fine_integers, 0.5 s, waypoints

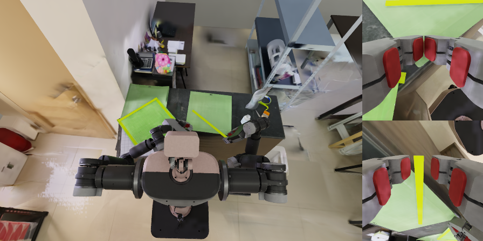R 388 -320 18, 22 23 -95, -72 69 0, 40. L 475 -55 15, 47 -48 -74, -73 -68 -2, 11. Camera -191 1 1250, 50 1 -87, 2 -100 1
38784,-32027,1755,-11071,26073,1858,3971,47514,-5542,1542,24694,-10862,9784,1065

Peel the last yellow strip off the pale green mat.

38694,-31938,603,-11047,26074,1832,3906,47532,-5557,1561,24688,-10863,9793,1049
